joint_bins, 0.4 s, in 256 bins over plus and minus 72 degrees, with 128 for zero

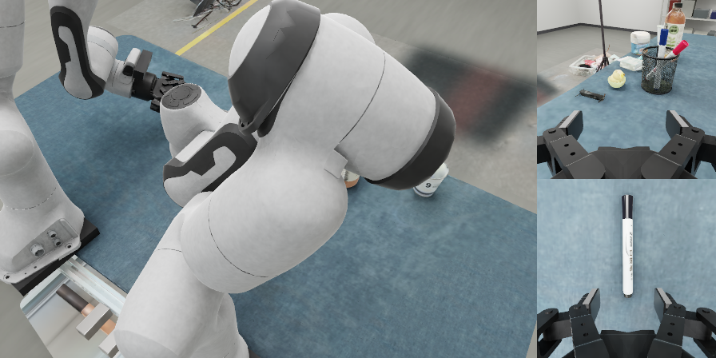R joints -72 32 99 -167 -70 146 39, 238 -28 88, 8 3 -100, 14 -99 -2, 55. L joints -15 24 38 -147 -101 99 118, 462 233 106, 52 -78 -34, -83 -56 0, 85. Camera -171 -520 889, 52 40 -75, 61 -79 0

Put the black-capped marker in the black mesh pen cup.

147 118 108 131 109 139 147 90 128 128 128 128 128 128 128 255
